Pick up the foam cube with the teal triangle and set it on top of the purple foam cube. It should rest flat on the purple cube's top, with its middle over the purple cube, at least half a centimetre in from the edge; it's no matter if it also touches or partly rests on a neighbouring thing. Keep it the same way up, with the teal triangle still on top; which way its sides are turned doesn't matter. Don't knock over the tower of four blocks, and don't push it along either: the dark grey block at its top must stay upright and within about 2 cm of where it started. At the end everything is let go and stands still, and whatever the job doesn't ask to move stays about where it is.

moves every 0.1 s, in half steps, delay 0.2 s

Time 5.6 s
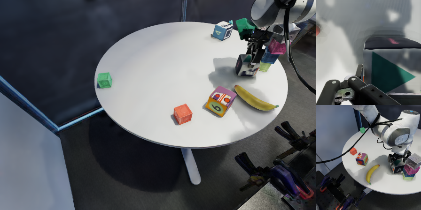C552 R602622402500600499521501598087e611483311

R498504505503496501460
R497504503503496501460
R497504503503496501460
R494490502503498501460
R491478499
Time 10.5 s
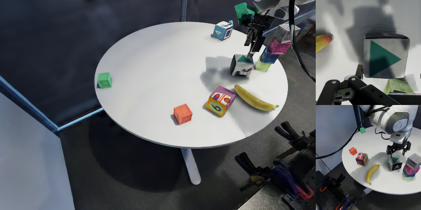C552 R595608403500600501521499598088e610476305

R498510501
R500510500
R500508500
R498506501
hold
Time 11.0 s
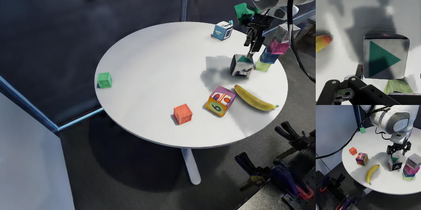C552 R595609403499600500521500598088e609477305

hold
hold
hold
hold
hold
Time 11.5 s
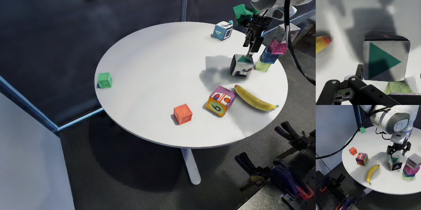C552 R595609404500600500521500598088e609478306

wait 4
R499502498
R499506498
R497516499
R498526501
R497538503
R497548508
R496554512
R495556515
R493556516
R493556516
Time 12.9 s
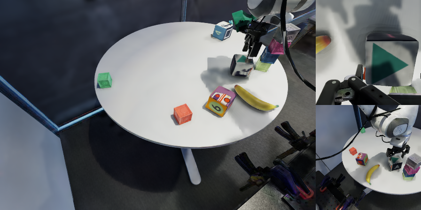C552 R595615402500600498521502598088e608480308

R491548516
R491542516
R491532516505500502460
R491524514505500502460
R491516514505500502460
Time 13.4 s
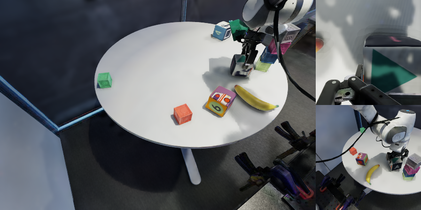C552 R596624402501600497522502598087e607485311

R491510514505500502460
R492510512505500502460
R492510512505498502460
R491500510504498500460
R492488507
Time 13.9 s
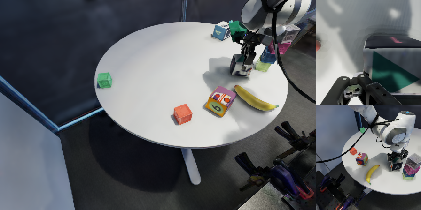C552 R596625403501600498522502598070e607486312

R493464503
R492440497
R485412478
R479390457
R465378421
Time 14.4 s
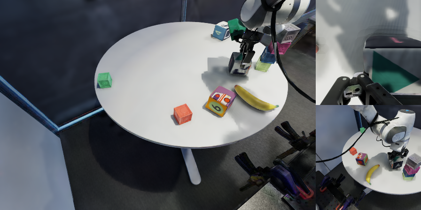C552 R594622405500600500521500598070e606485311

R456376392
R449390368497504497490
R445402352496504495490
R446420343496504495490
R445432341498504494490
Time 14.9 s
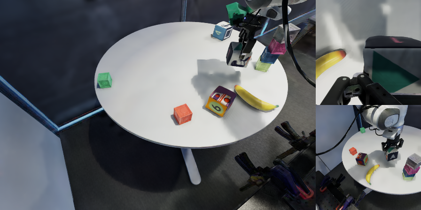C552 R582604396498600501520500598070e606473299

R445446341498504494490
R443456342500504494490
R444470350
R445482358
R457498382
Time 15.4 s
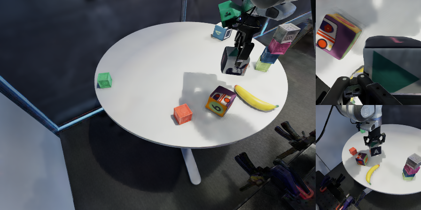C552 R567595371499600498520502598070e606461283

R468508401506502498490
R483514429506502498490
R493514449506502498490
R504506471506504498490
R507498484506504498490
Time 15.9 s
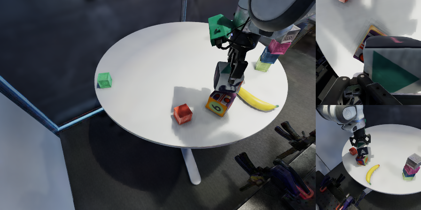C552 R557597351499600497520503598070e606458275

R510492492506502498490
R509488495
R509488495
R509488495
R508490493
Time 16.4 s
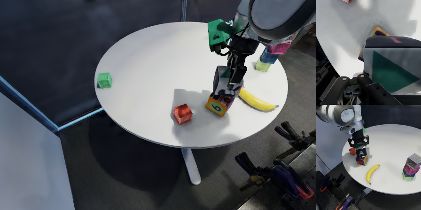C552 R556599349499600498520503598070e606458275

R506492493
R502494495
hold
hold
hold
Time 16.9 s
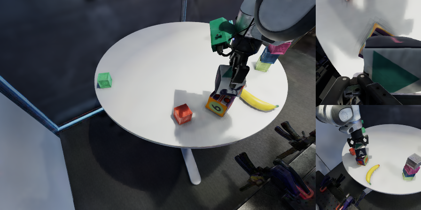C552 R557597348500600500521500598070e607457273

R499504503
R499504503
R499504503
R499504503
R499504503
R499504503
R499504503
R500510504
R502516506
R503526507
R503534507
R503538507
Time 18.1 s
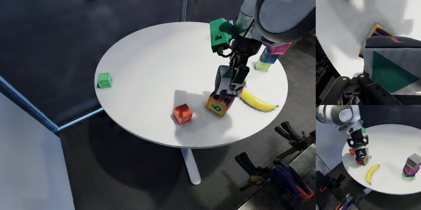C552 R557598348500600500521500598070e606457273

R502538506
R502530506
R502524506
R500514506498500501518
R500508504498500501518
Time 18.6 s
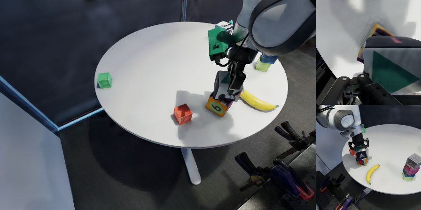C552 R558604349501600500521500598070e604459277

R500504504499500503518
R498502507499500503512
R498488507
R500476504
R500446504
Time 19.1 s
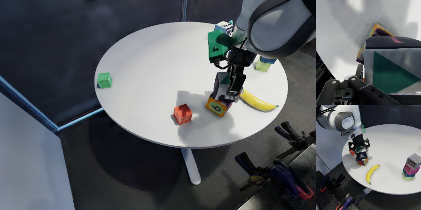C552 R558606349501600500521500598088e603459277

R500418500
R503388497
R506366493
R510372492
R513388491
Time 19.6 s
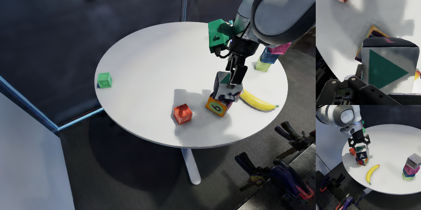C552 R556597350499600501521499598088e606457274

R515428490
R515462490
R514484492
R514494492496500495500
R514496492
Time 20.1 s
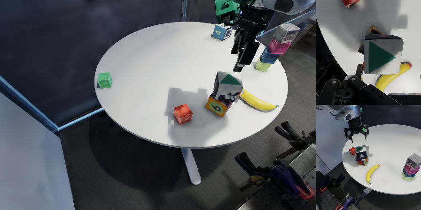C552 R556581350498600501521499598088e613453265

R514496492
R511494496
R506492500
R503492501
R500492500
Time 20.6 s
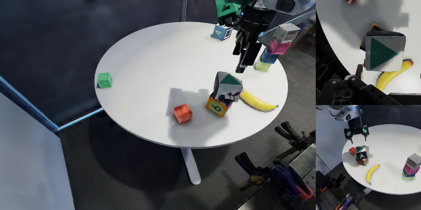C552 R557582349500600499521501598088e613453265

R497496499
hold
hold
hold
hold
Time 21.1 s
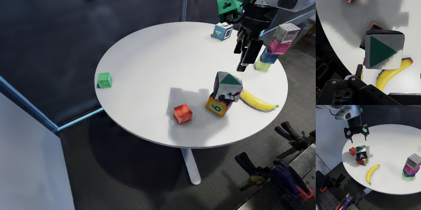C552 R558580349500600499521501598088e614453265

hold
hold
hold
hold
hold
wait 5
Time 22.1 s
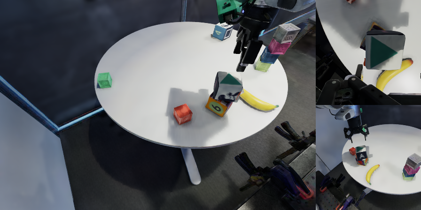C552 R557580349500600499521501598088e614453265

done
